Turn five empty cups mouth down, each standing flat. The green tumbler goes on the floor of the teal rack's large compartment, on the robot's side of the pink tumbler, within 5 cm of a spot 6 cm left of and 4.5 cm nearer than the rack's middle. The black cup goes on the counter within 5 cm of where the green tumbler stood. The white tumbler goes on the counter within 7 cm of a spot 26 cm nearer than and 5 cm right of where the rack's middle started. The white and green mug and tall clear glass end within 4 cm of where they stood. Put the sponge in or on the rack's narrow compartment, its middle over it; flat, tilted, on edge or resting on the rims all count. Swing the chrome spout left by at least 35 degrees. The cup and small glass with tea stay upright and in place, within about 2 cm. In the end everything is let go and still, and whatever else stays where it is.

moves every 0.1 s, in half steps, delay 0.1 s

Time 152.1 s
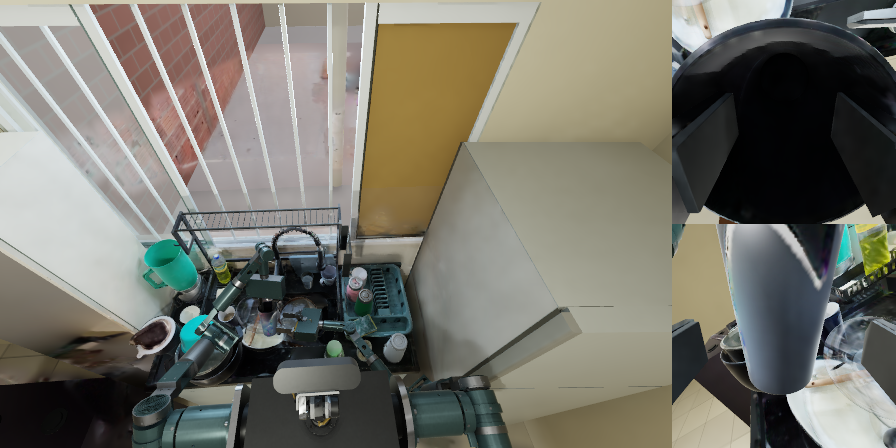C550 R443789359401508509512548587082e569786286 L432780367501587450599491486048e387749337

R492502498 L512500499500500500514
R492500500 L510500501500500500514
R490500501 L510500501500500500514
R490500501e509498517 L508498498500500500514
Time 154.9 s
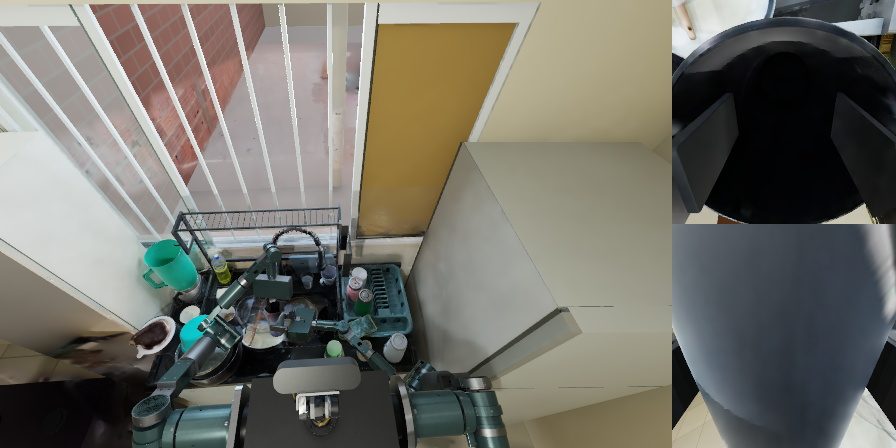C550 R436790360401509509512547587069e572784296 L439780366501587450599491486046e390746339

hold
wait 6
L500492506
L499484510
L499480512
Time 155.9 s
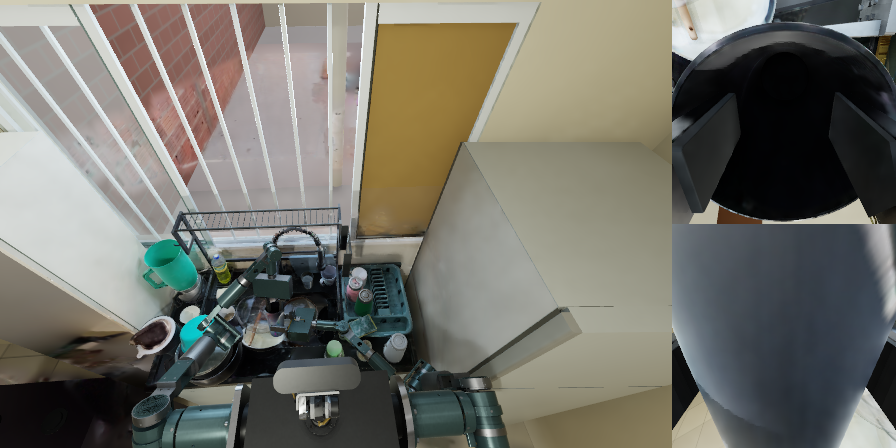C550 R436790360401509509512547587069e572784296 L439779367501587451599492487045e390745339

L499480510
L499482510
Re511498511 L499484510
Re513498513 L502484508
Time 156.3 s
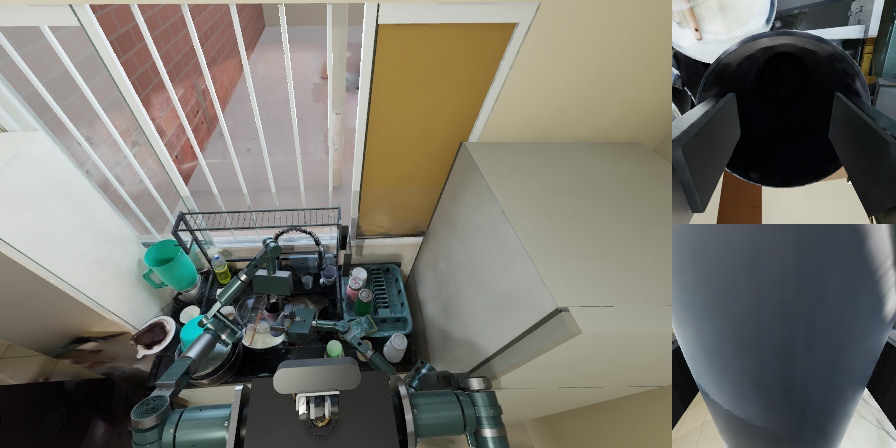C550 R436790360401509509512548587069e572784296 L439775369501587451599492487045e391742341

L502486508
L500490506e492482508
L500492504e490482507
L498492506
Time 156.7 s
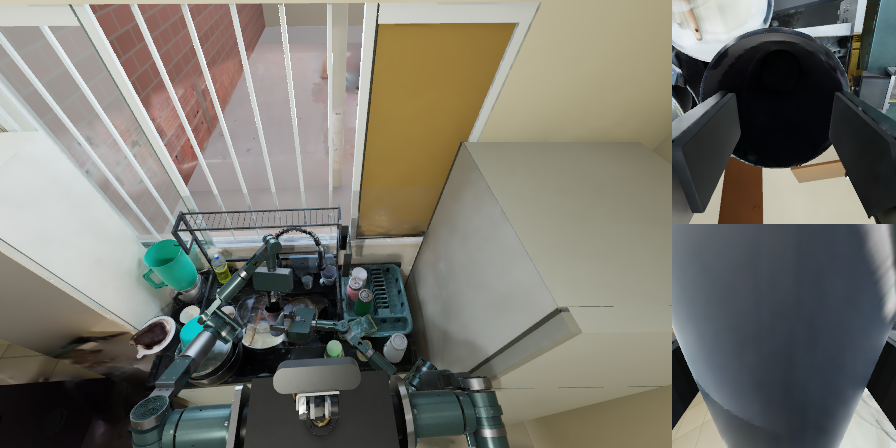C550 R436790360401509509512547587069e573784297 L440772370501587450599491486045e391739343

L500490506
L500492504
Re511498513 L500492504
Re513498515 L500492504
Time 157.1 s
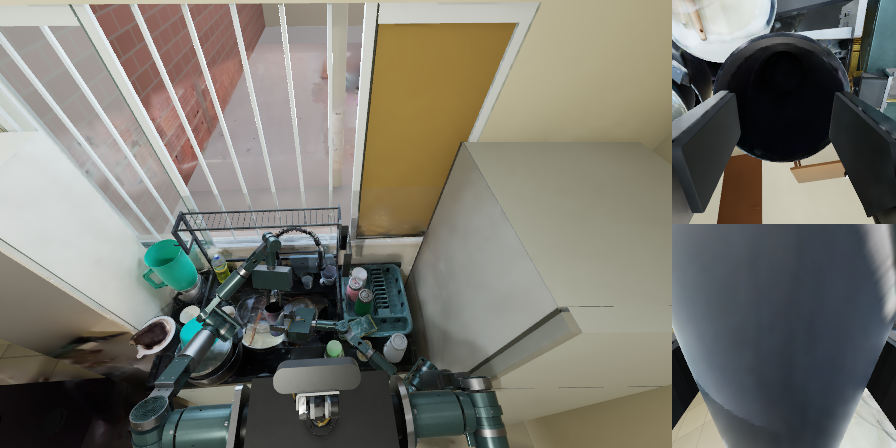C550 R436790360401508509512548587069e574784297 L439771372501587451599492487045e391737343

L500494504
L500496504
L500494504
L500494502
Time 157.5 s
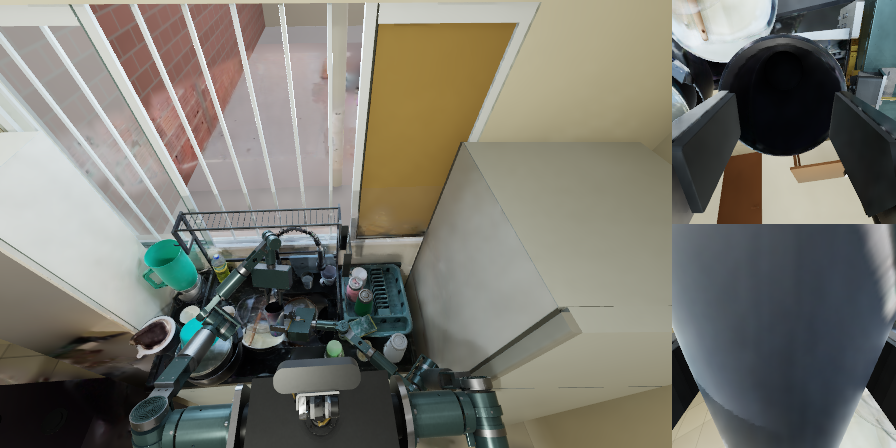C550 R436790360401509509512547587069e575784299 L439770372501587451599492487045e391735344

L500496502
L500496502
L500496502
L500496502
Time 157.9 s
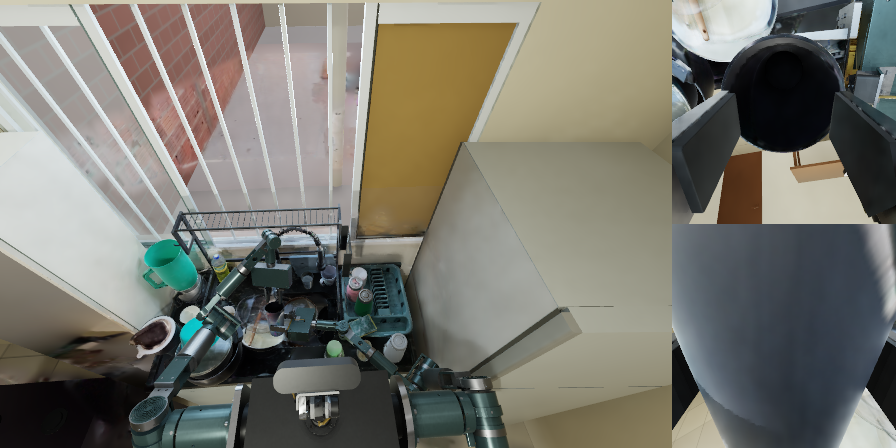C550 R436790360401509509512548587069e575784299 L439769373501587451599492487045e391735344

Re509498511 L500496502
Re511498513 L500496502
L500496502
L500496502
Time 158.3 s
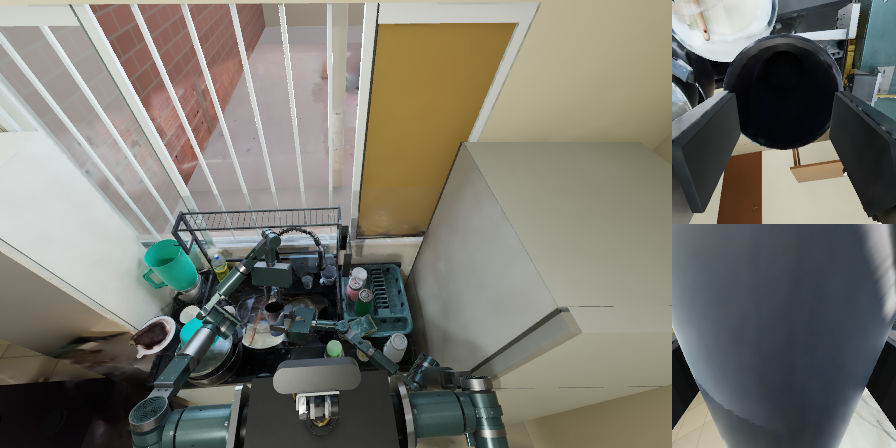C550 R436790360401509509512548587069e576784300 L439768373501587451599492487045e391734345

L500496502
L502498502506502496500
L502500502512504493500
R500500500456504505490 L500500500514504493534
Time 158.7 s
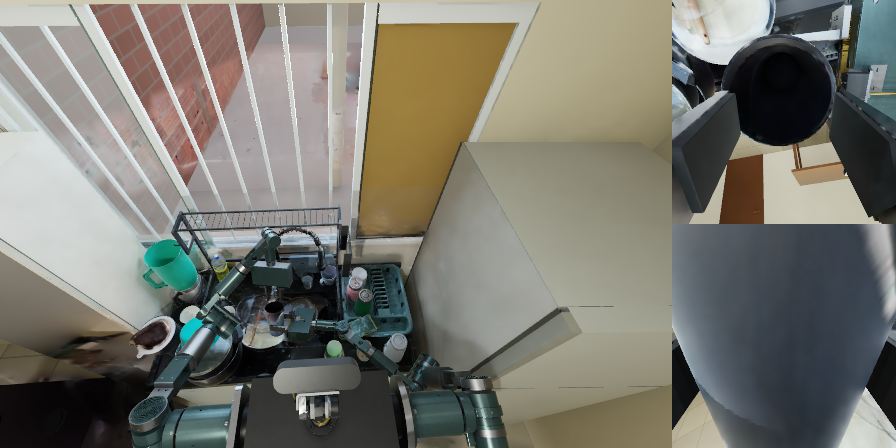C550 R436790360401509509512548587069e576783301 L440767374502589453598490485045e391734344

R500500500411508511490 L498502500516502493534
R500500500403506510490e513496519 L500502502516502493512
R500500500403506510490e515494523 L500502502514504493500
R500500500403506508490 L500500500514504493500
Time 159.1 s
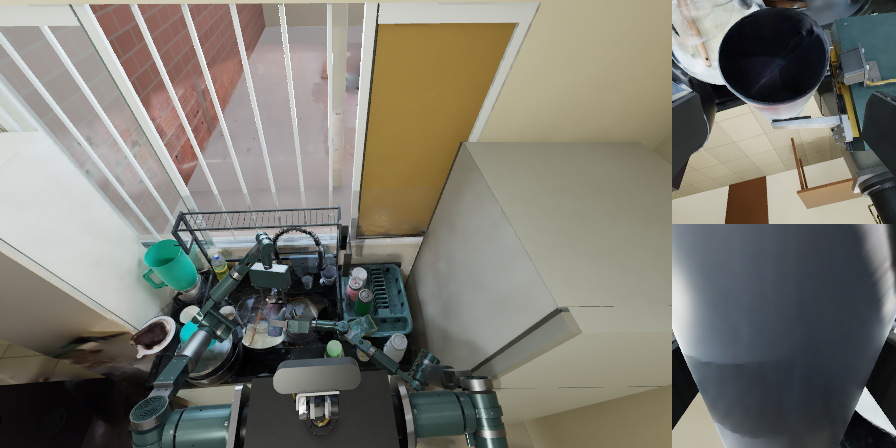C550 R436789360401507509510591540069e578783303 L440767374506593464597487481079e386738342

R500502498403506508490 L498500500514504495500
R500502500403508510490 L498502500514504495500
R500500500403508510490 L500502500514504493500
R500500500403506508490 L500502500514504493500
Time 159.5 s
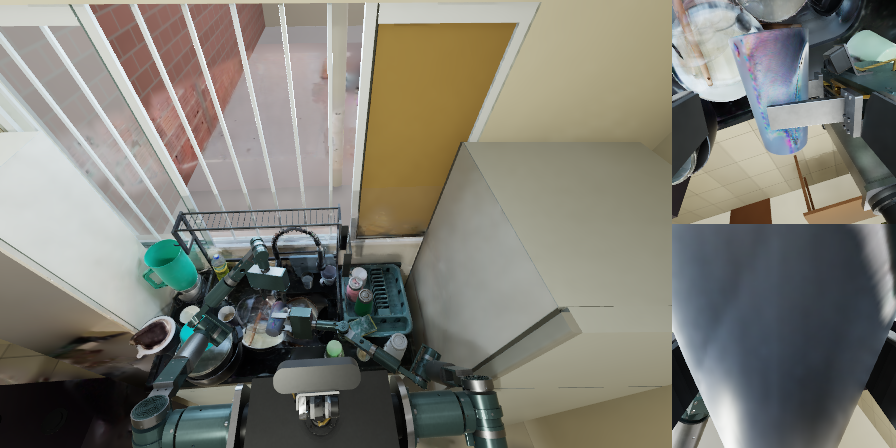C550 R436790360401507510503593464069e580782306 L440767374510596475596484477079e382741340

R500502498403506510490 L498502500516502493500
R500502500405508510490e507496510 L498502500516502493500
R500502500403506508490 L500502500514504493500
R500500500403506510490 L500500500514504493500
